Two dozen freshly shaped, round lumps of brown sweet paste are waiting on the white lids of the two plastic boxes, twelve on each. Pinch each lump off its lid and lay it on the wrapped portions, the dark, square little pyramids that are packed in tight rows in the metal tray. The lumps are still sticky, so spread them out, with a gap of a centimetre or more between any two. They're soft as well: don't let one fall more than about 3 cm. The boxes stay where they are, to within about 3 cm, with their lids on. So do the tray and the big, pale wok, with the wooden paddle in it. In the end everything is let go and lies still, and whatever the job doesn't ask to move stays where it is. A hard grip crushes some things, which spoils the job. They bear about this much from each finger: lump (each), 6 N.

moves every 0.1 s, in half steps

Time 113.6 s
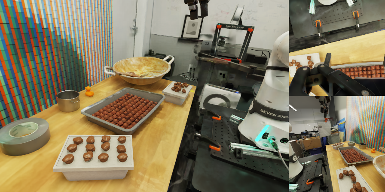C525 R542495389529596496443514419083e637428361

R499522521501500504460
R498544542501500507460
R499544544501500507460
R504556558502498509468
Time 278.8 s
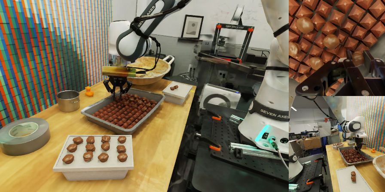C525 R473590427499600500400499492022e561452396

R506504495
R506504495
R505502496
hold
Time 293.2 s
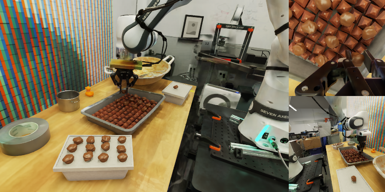C525 R479585437500600500400500494023e566448397

R485530504
R488526501
R493522501
R494522499
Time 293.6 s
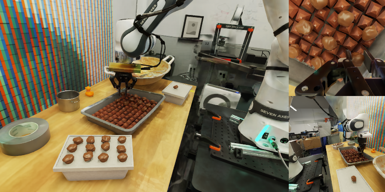C525 R478589437500600500400500494023e563451398

R494518499
R499512496
R505508494499496498500
R507504492
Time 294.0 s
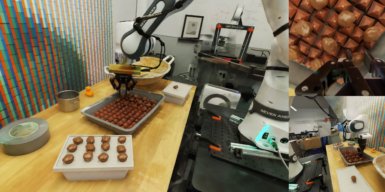C525 R479590437500600500400500494023e563451399

R505502494
R505502494
R505502494
R505502494
R505502494
R506502495
R508502497
R507502499
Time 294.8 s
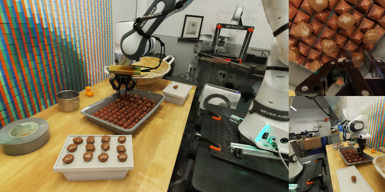C525 R479590436500600500400500493023e563452399

R507500499
R506500501
R503498500
hold
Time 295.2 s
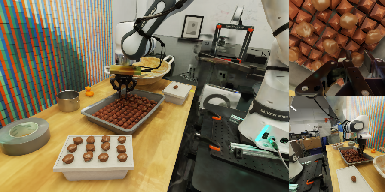C525 R479591436500600500400500492023e563452399

hold
hold
hold
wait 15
R503500500500500500514
